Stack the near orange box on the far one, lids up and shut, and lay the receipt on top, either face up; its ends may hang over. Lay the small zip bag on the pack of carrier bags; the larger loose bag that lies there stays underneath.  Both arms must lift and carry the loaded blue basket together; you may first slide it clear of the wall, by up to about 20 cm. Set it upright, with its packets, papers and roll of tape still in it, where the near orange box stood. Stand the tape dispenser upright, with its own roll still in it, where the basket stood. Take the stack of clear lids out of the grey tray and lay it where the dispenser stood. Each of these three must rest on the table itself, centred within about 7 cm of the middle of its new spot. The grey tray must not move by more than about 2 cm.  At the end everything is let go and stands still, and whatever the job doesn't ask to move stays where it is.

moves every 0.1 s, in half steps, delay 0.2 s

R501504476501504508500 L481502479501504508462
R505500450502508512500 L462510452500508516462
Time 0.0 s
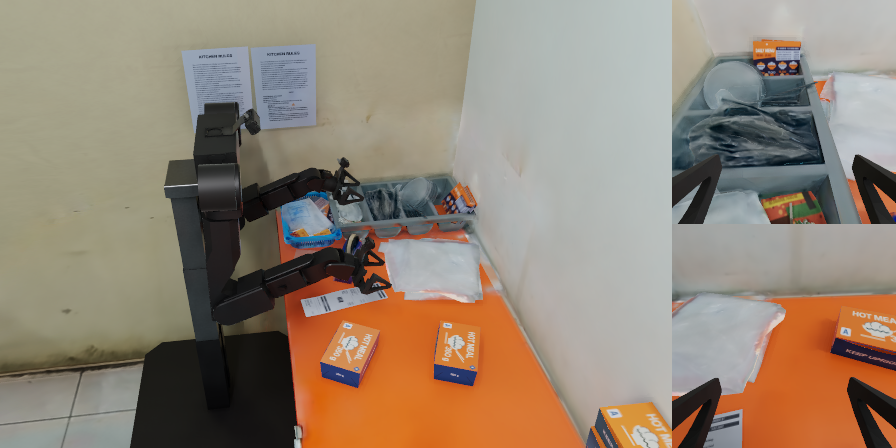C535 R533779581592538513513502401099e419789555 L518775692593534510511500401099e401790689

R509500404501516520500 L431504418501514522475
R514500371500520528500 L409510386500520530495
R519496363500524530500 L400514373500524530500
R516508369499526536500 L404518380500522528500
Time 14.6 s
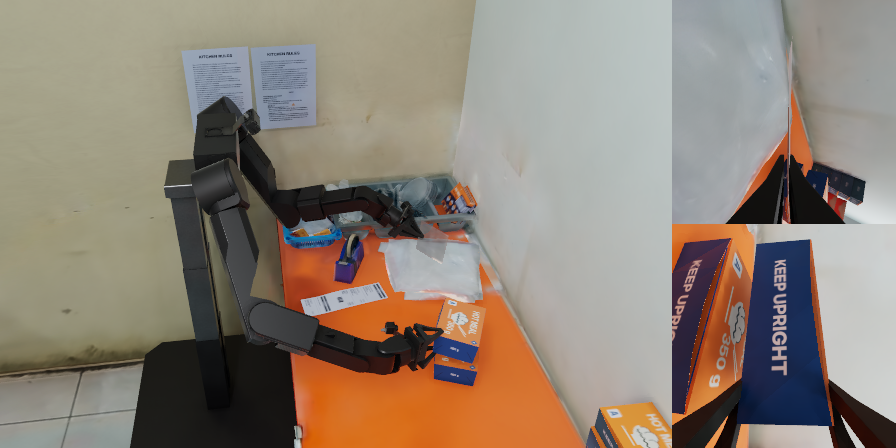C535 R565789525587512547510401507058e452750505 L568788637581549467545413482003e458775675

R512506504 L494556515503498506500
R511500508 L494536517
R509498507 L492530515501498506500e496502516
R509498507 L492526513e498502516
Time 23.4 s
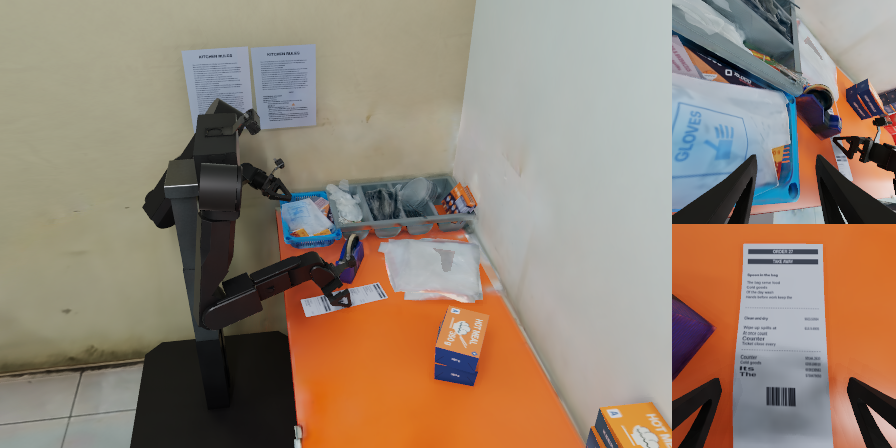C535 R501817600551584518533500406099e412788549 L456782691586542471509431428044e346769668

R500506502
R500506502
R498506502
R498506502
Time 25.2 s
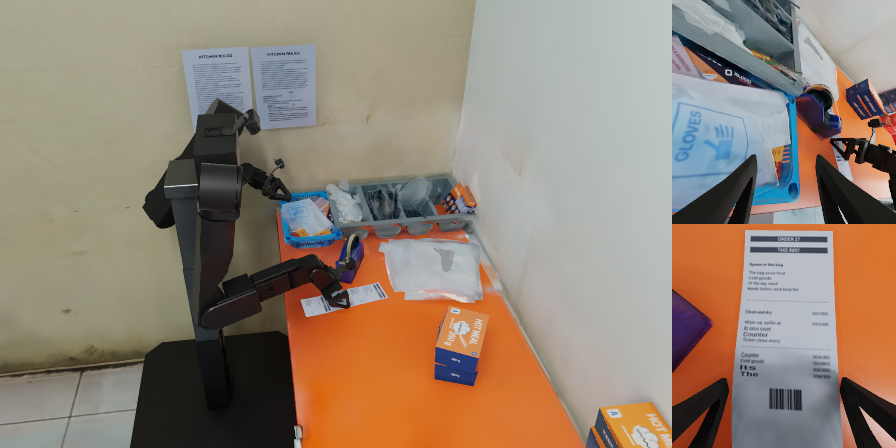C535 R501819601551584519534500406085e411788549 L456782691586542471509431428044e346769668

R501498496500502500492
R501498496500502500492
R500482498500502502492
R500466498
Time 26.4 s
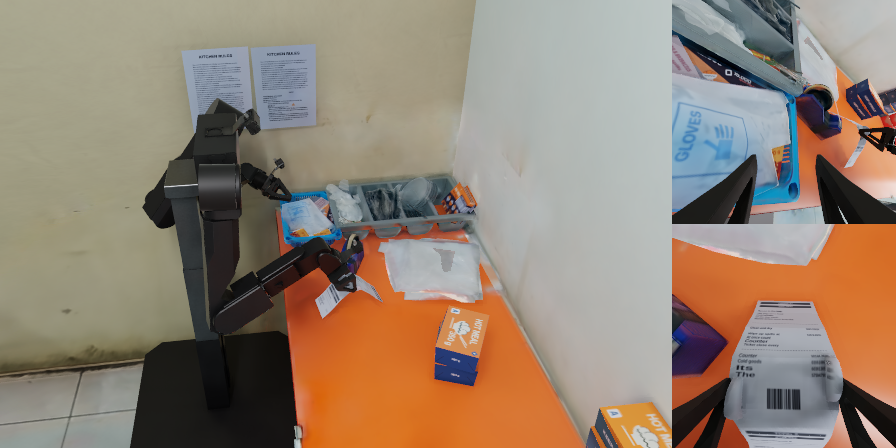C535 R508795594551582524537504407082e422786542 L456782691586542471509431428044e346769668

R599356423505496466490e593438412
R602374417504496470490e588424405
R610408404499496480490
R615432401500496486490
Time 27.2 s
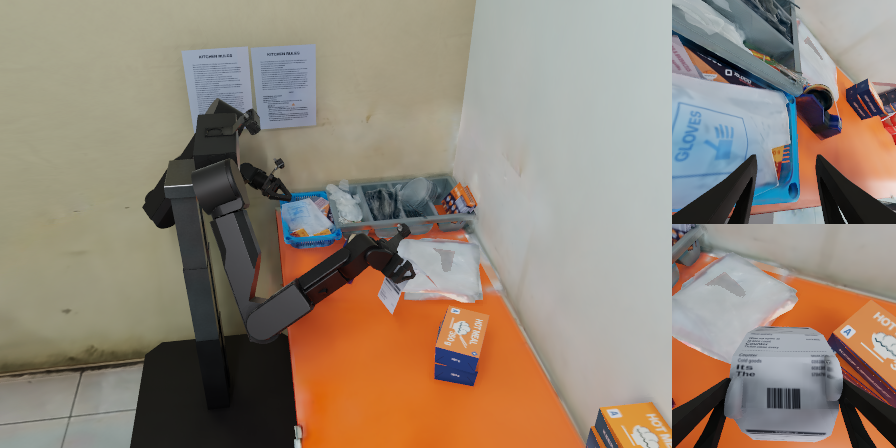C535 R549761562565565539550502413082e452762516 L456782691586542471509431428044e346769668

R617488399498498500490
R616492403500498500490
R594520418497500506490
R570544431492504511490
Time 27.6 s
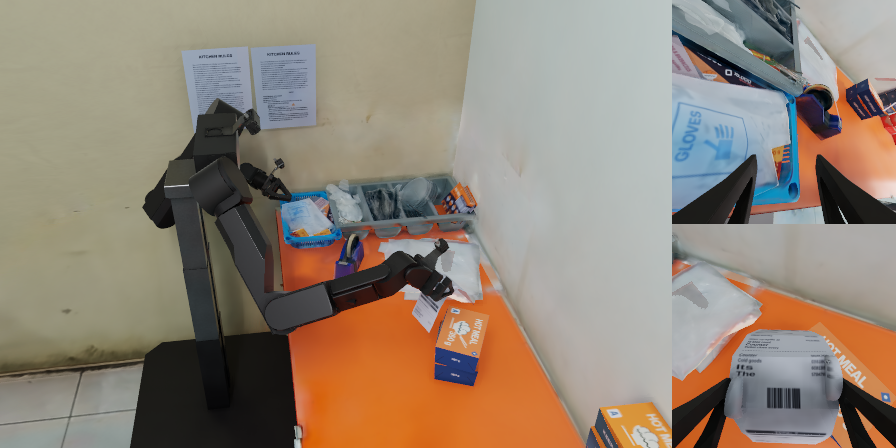C535 R569760547565564541553501415082e463751512 L456782691586542471509431428044e346769668

R533568464492502515490
R512576489492500517490
R505566511492498513490
R511558524493496509490
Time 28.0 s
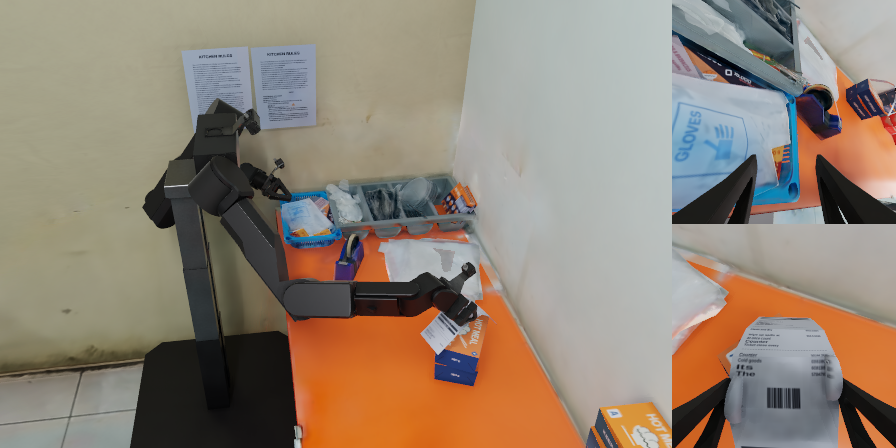C535 R579772533560572536551501414082e474742513 L456782691586542471509431428044e346769668

R512540528495496503490
R511524522
R512506518
R510500517
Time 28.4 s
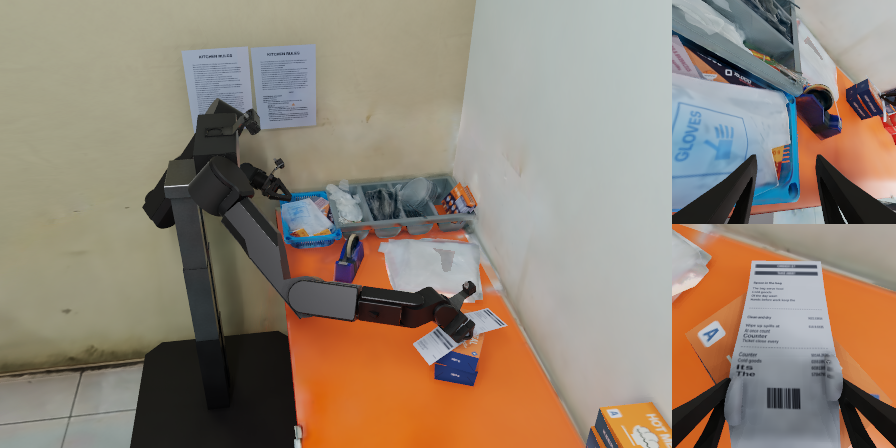C535 R578786533554578533551501414082e476742516 L456782691586542471509431428044e346769668

R511490524501494496490
R511484524501494496490
R513482524501494496490
R513482524501496494490
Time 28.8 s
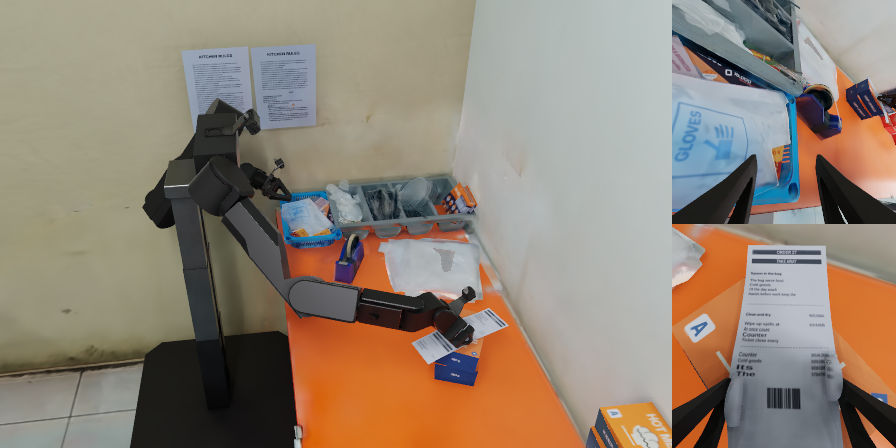C535 R578789532553578532550501414082e477742516 L456782691586542471509431428044e346769668

R513482524501496494490
R511482526501494494490
R509484521501496496490
R508486517
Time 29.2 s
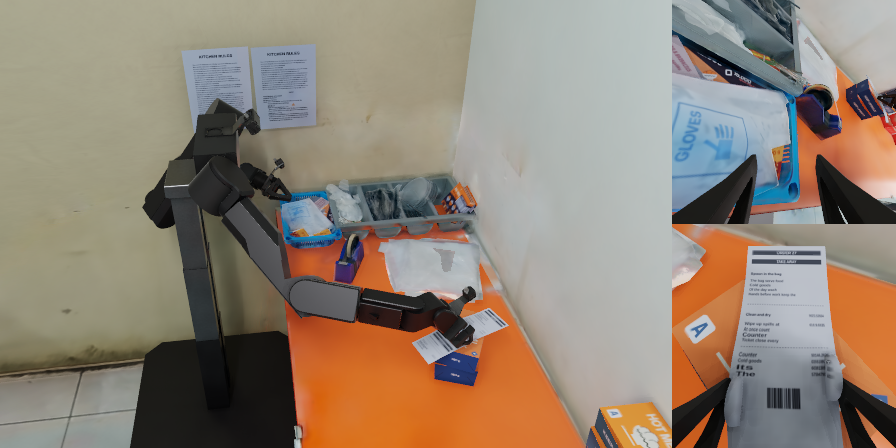C535 R578789532554578533551502414082e477742516 L456782691586542471509431428044e346769668

R507486511
R506488503
R502492498
R500496498
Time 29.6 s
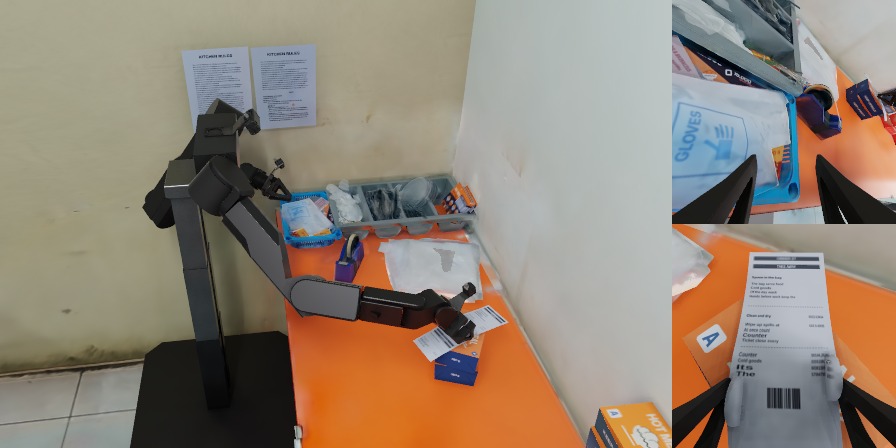C535 R579788535554577534552501415082e478742517 L456782691586542471509431428044e346769668

hold
R499502496
R499502496
R499502496
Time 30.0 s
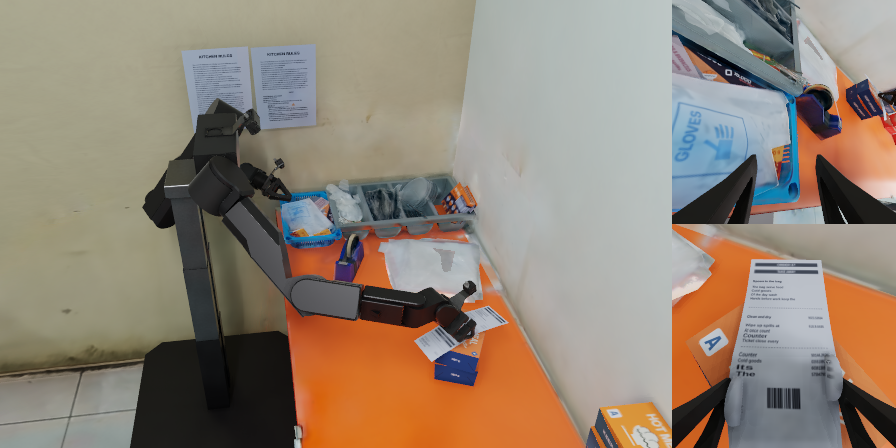C535 R580787536554577534552501415082e478742517 L456782691586542471509431428044e346769668

R499502496
R499502496
R499502496
R499502496
hold
R498502498500500500519
R500502498500500500519
R500502500500500500515
hold
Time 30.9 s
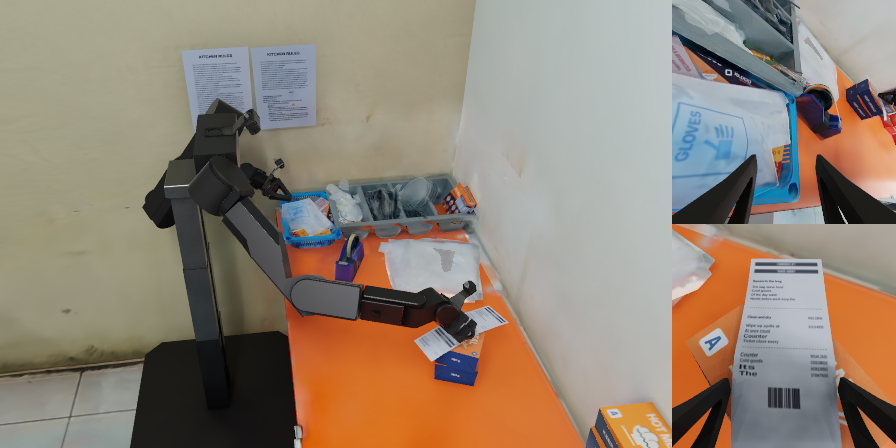C535 R580787536554577534552501415098e478742517 L456782691586542471509431428044e346769668

hold
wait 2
R500486500
R500470500
R476450529506500503500
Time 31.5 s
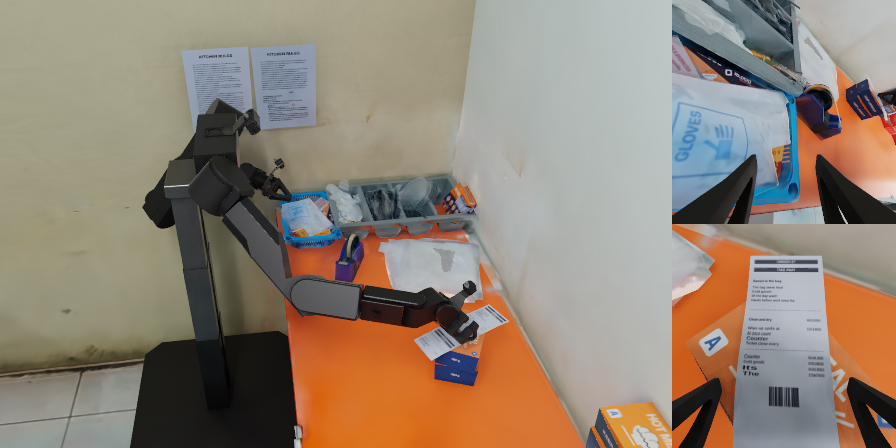C535 R580787535554577534552501415099e477742517 L456782691586542471509431428044e346769668

R452436552510502503500
R418454586512498504500
R393482602515498508500
R387484620517496508500
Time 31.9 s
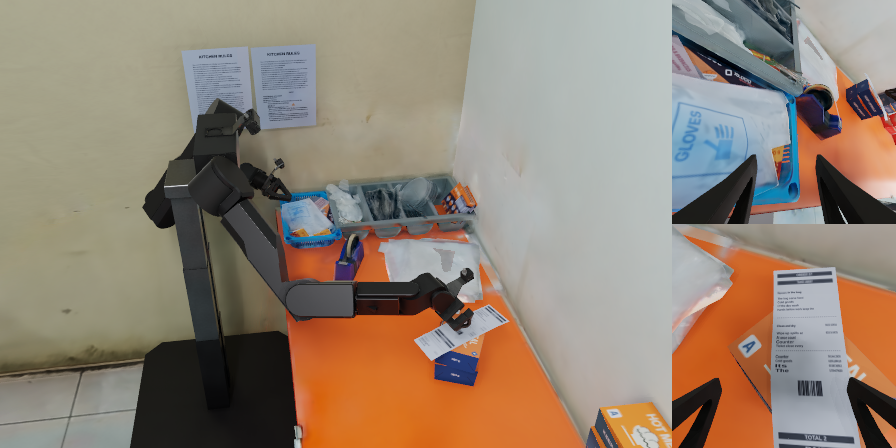C535 R574779542551578536549508413099e473747516 L456782691586542471509431428044e346769668

R389478632519496507500
R388476638521496507500
R383480631521498509500e445546515
R384482625521498509500e451532507
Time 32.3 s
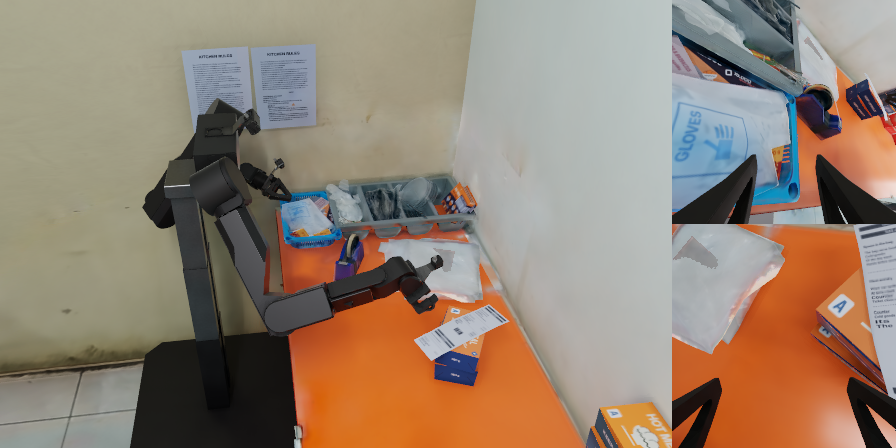C535 R552779561543580543544522413099e459760517 L456782691586542471509431428044e346769668

R378488624515494510500
R376492622516494512500
R374496634519494511500e465538534
R373498632518496513500e472530528
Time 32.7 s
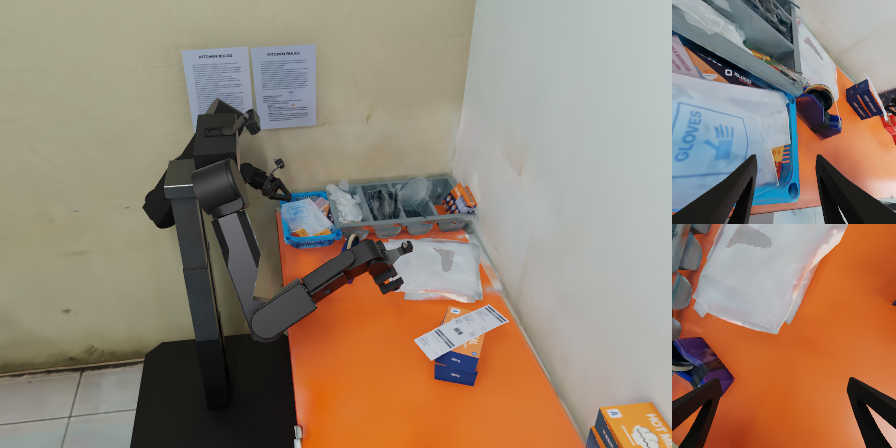C535 R532777582537578551538537415099e450768521 L456782691586542471509431428044e346769668

R370498621514494512500
R372498622516496512500
R367500629520494517500e479540562
R368502625518494517500e486532559
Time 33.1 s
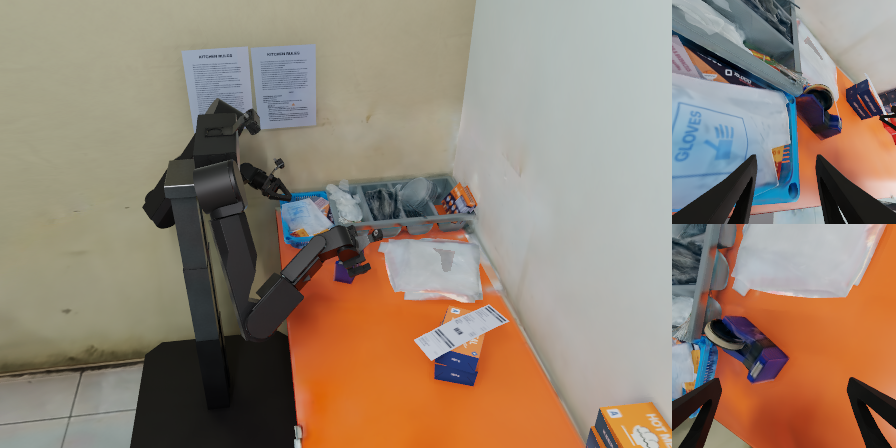C535 R510779604531576557531548418099e445775528 L456782691586542471509431428044e346769668

R371502615514494514500
R364502625520494517500
R364502625520496519500
R375512616515498520500e455532591
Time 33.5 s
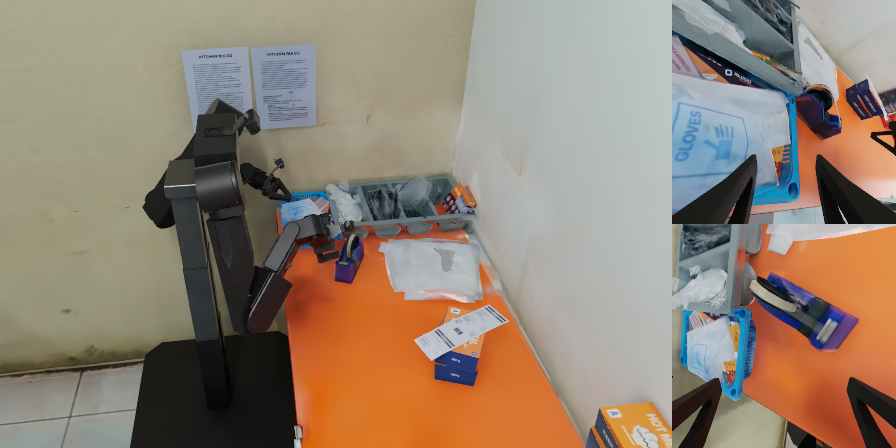C535 R487781626524574563524558422099e441783542 L456782691586542471509431428044e346769668

R381522615515496522500e448526586
R421554590507494521500
R456584573501498524500
R486586541493500519500
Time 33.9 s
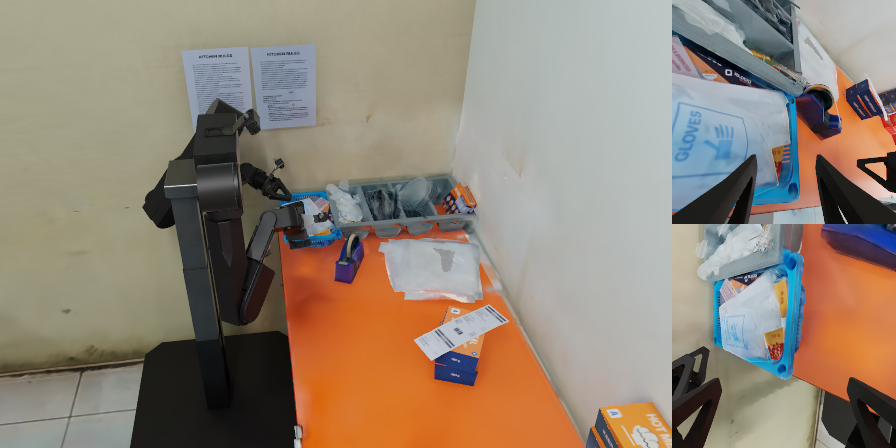C535 R466783647516569571518569430099e432789558 L456782691586542471509431428044e346769668

R499564524496502516500
R500534512499502510500
R497518506497502506500
R497506504
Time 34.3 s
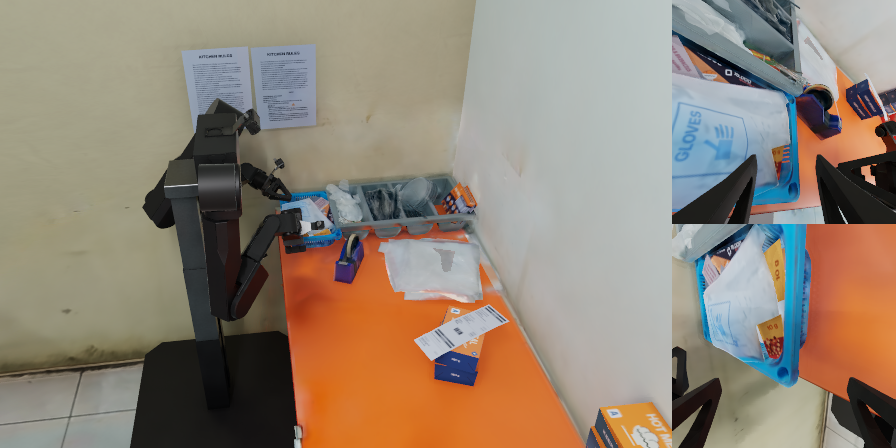C535 R462796655509571570512569429099e425791563 L456782691586542471509431428044e346769668

R497504504
R497502504
R497502506
R497502504
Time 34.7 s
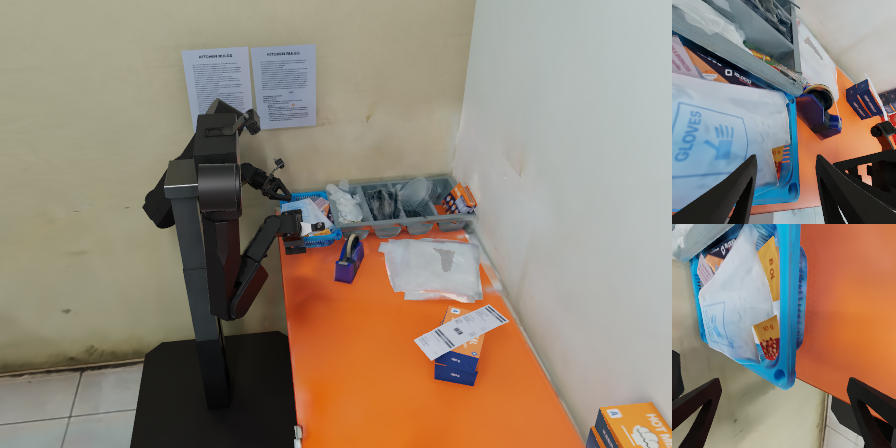C535 R462797655508571570511569429099e424791564 L456782691586542471509431428044e346769668

R498504502
hold
hold
hold
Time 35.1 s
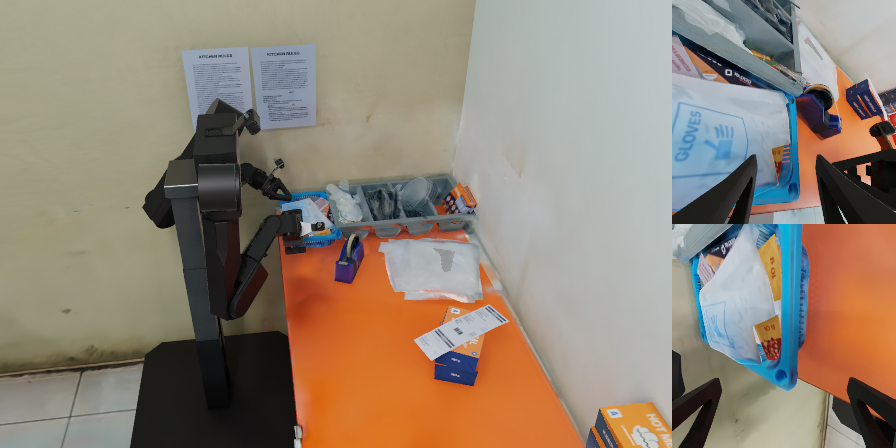C535 R462797656508571570511569429099e424791564 L456782691586542471509431428044e346769668

hold
R500504502502500500492
R499508506502500500492
R499516508500500502485
R500518512500500502485
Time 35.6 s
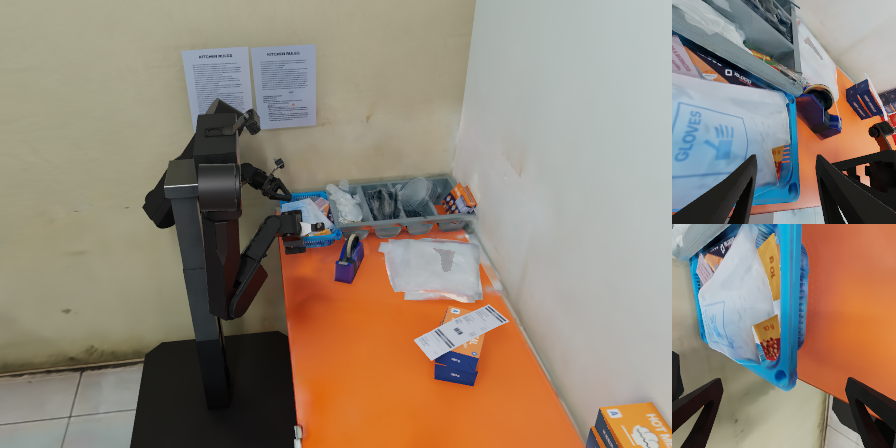C535 R462798656508571570511569429094e424791564 L456782691586542471509431428044e346769668

R500520514500500500485
R498522514500500500485
R496524514500498502485
R498524514500500502485
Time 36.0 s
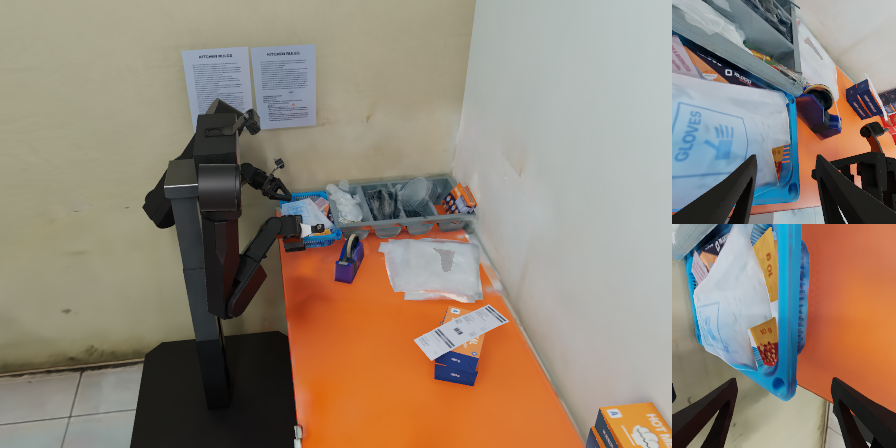C535 R462801659508571570511569429070e422791566 L456782691586542471509431428044e346769668

R502526516498500502485
R499526520500500502485e509500509
R503524521500500500486
R503522519498498498492
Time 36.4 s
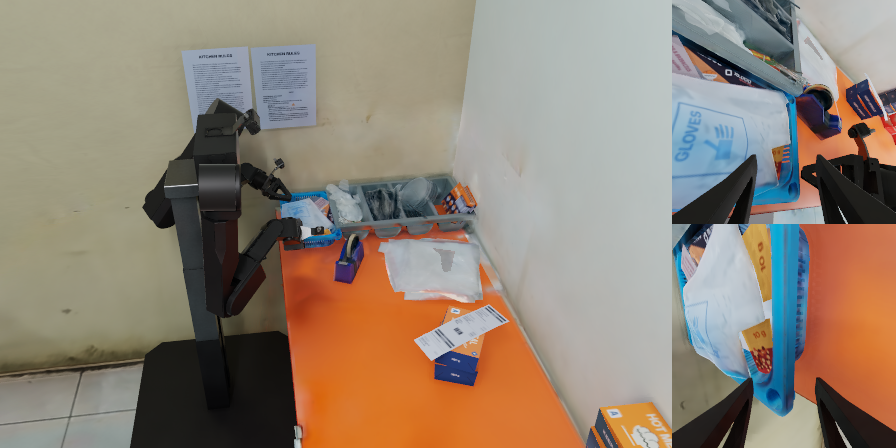C535 R461805662507571570510570429045e421791567 L456782691586542471509431428044e346769668

R500516518
R498510518
R501504510
R499500506
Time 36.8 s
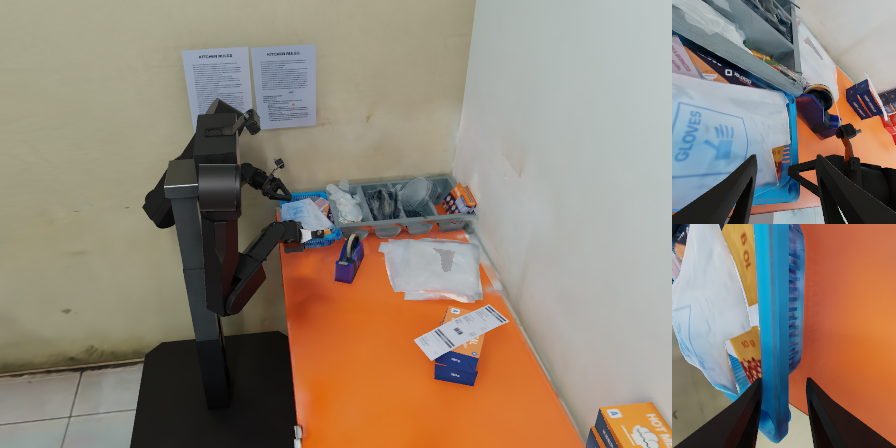C535 R461810664508571570509569428034e421791568 L456782691586542471509431428044e346769668

R499496504
R501494504
R501494504
R501494504
R499496504
R502496502
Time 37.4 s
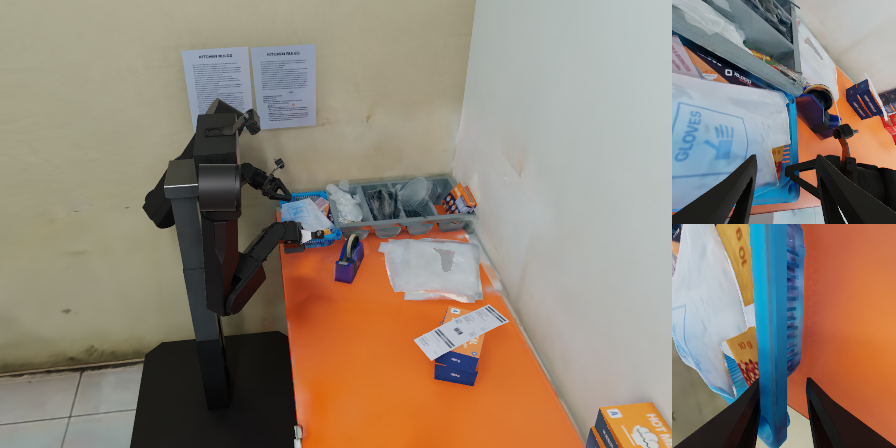C535 R461811665507572570509569428034e421791569 L456782691586542471509431428044e346769668

R504496503
R504496501
R502498500
hold
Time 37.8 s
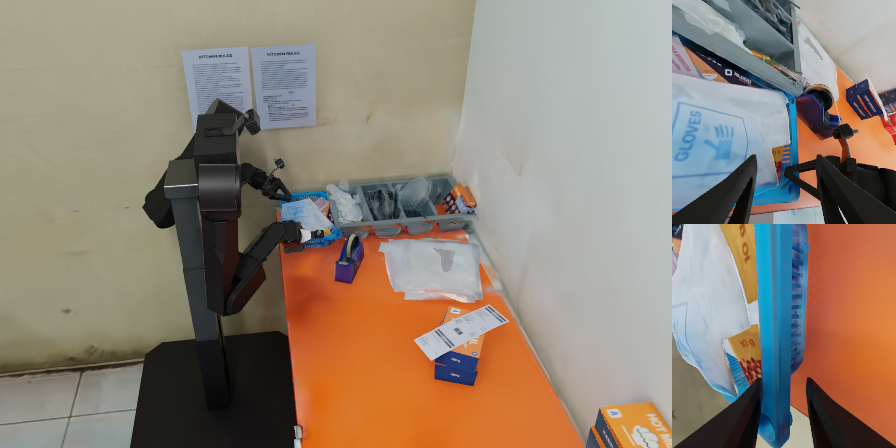C535 R461810665507571570510569428034e421791569 L456782691586542471509431428044e346769668

hold
R500498500500500500466
R500498500500500500466
R503502496498500502480
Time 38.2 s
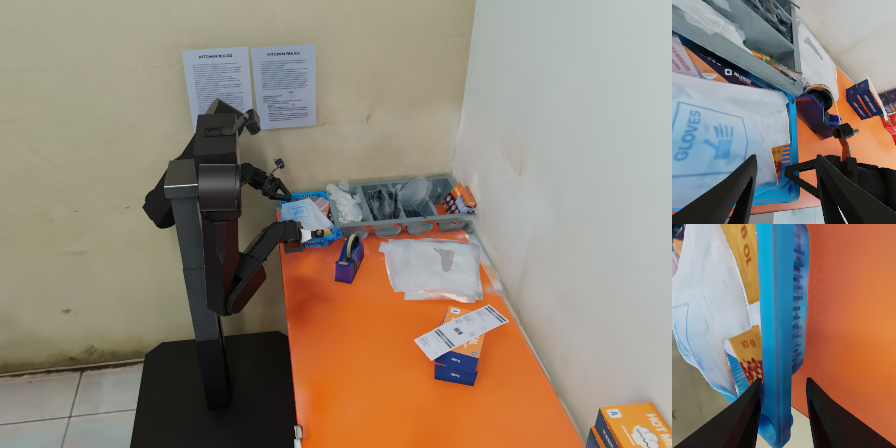C535 R461810666507571570511569429027e422791569 L456782691586542471509431428044e346769668

R501504496498500502483
R503504496500500500483
R500504498500500500483
R498504484 L494506501500502502500
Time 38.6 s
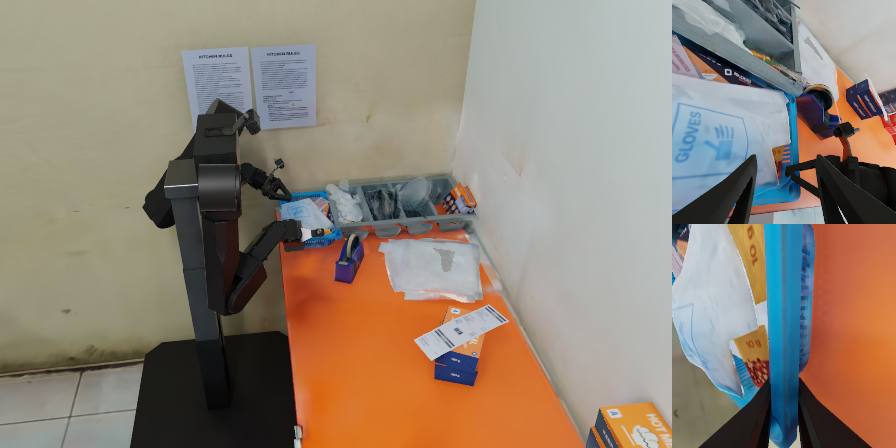C535 R461809666506571570510570429018e422791569 L456782691586542471509431428044e346769668

R494502471 L490510503499504504500
R489502446 L481520503501506508500
R491502422 L477522507503508510500e474476543
R486502413 L472528510502508512500e471472547
R483502415 L469532508504510513500
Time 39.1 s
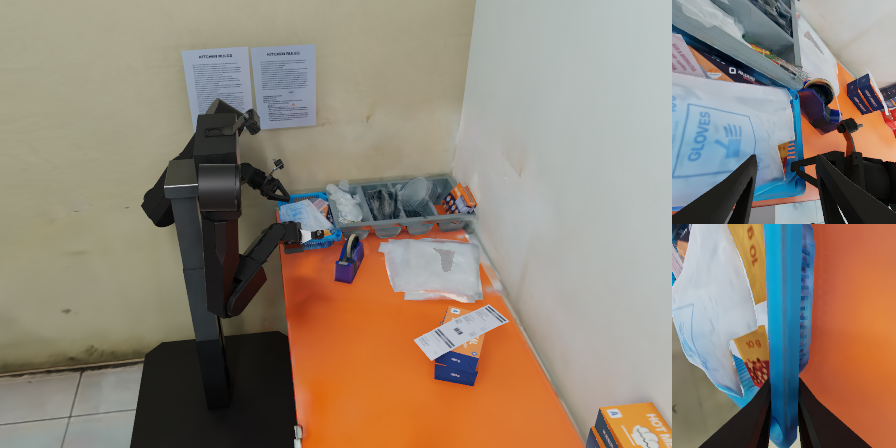C535 R460809660506571571512570429018e421791563 L453783692584545470510432427044e344767670

R485500415 L475530503501508510500
R485500415 L473532504500508512500
R485500415 L473530506502510512500
R483500415 L473530506502508512500
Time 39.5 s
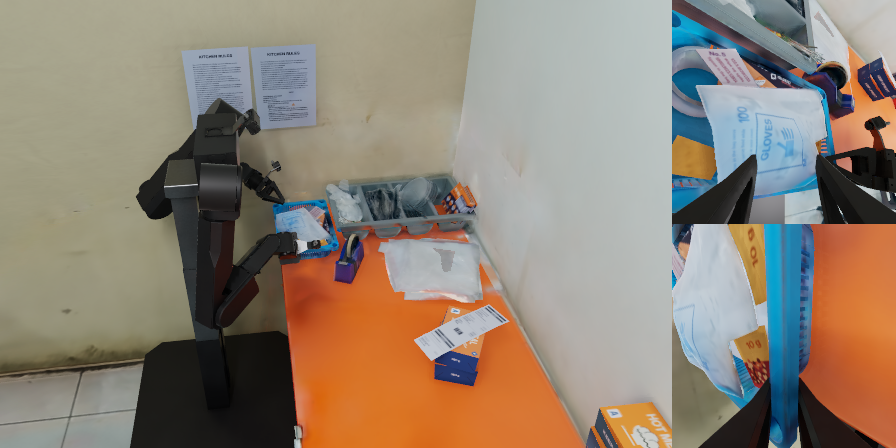C535 R458809647506570571511570429018e416788551 L449788693579551467510435425044e340763675

R483500415 L473530506502508512500
R485500415 L471530506502508512500
R493500420 L475528509502508512500
R498500425 L477528507502508512500
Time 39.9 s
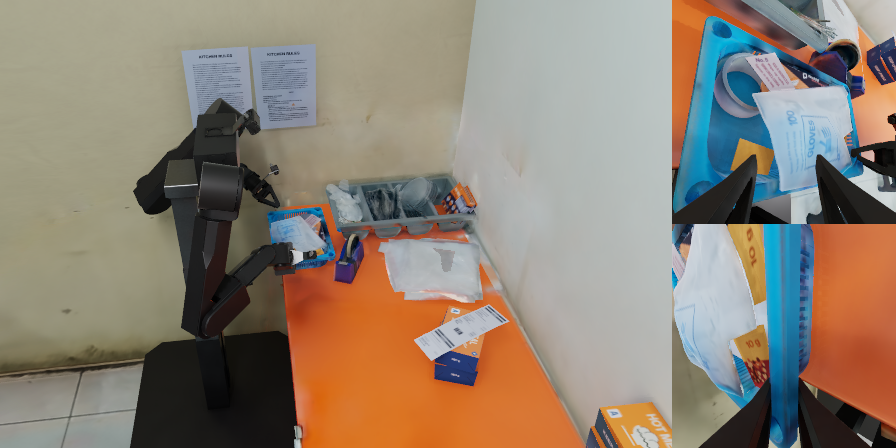C535 R455809634506570571511570430018e410783538 L444792693574557463510437423044e338760679

R502500442e475472458 L481522505501506508500
R502500456e478480471 L485520504501504506500
R500500474 L490514503
R501502480 L496510501
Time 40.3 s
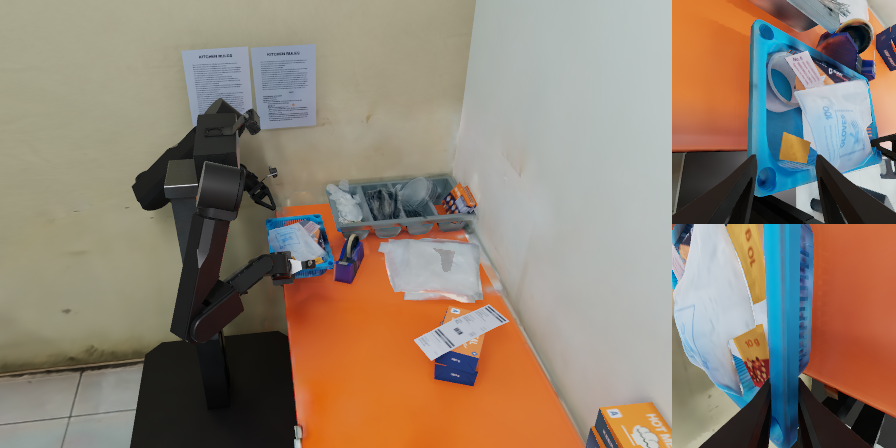C535 R455809623506570571511570430018e407778528 L440795694569561461510438422044e336759681

R500500486 L496508501
R500502486 L496508501
R500500486 L498508502
R500500486 L498508502
R499500490 L498506500
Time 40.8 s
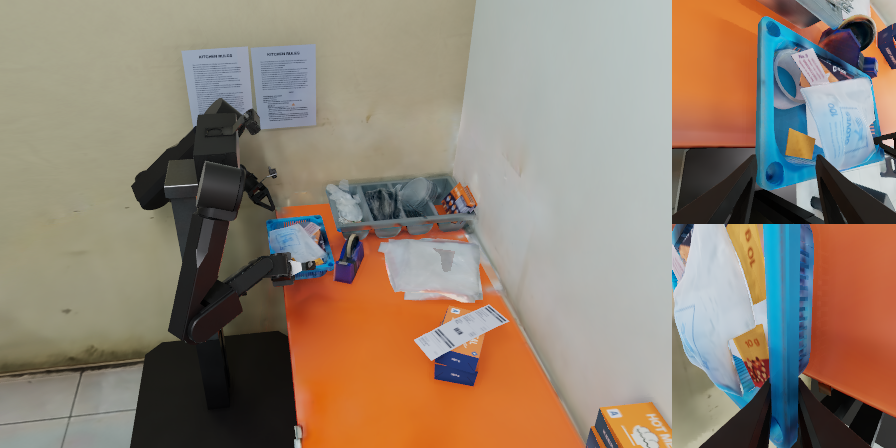C535 R455809622506570571511570430018e406777527 L440796694569561461511438422044e336758682

R499500494
hold
hold
hold
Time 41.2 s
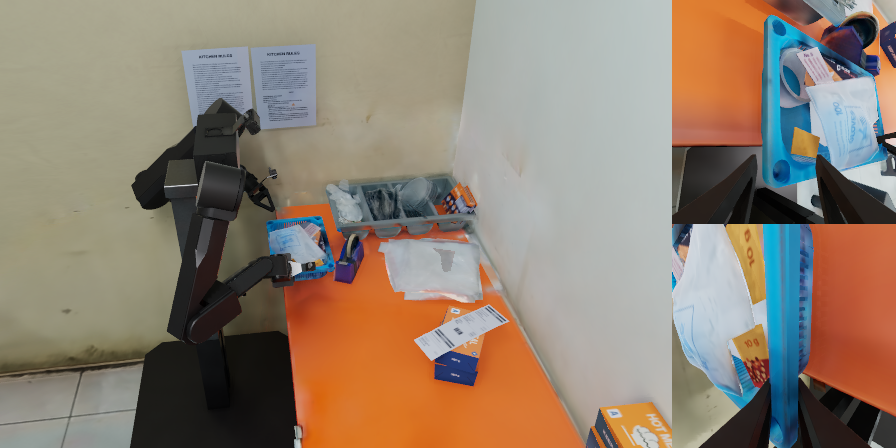C535 R455809620507571571511570429018e405777526 L439797695568562461511439422044e336758682

hold
L500508498
L503516494
L508530489498496500500
L512538484498494500500
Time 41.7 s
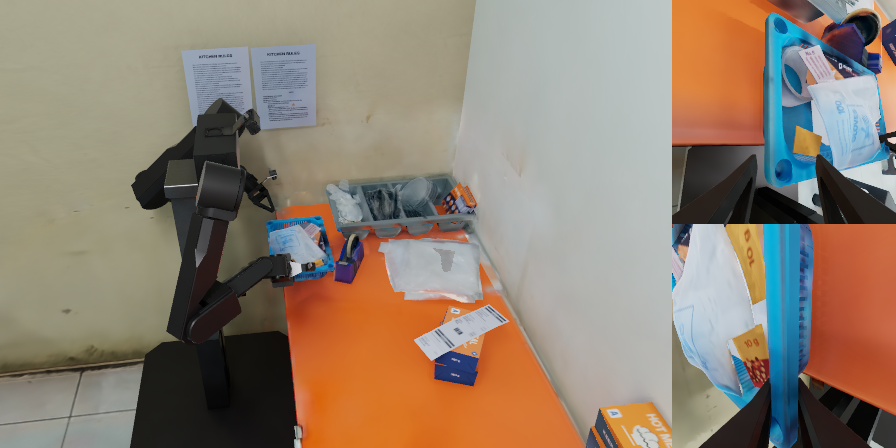C535 R455809620507571570511570429018e405777526 L439798694567563461511439421044e336758682

L523540481496494499500
L531538480494496497500
L530526488497498495500
L523518491
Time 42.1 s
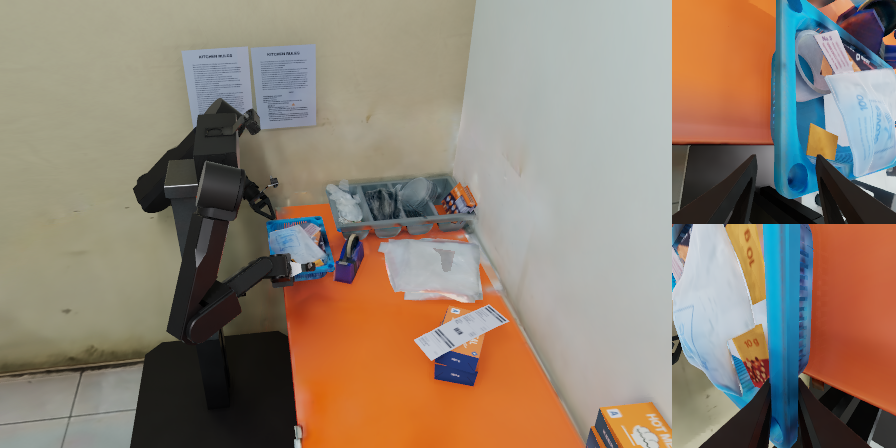C535 R455809620507571570511570429018e405777526 L440805692566564462513440421044e338761680

L515506494
L511500493
L509496495
L509496495
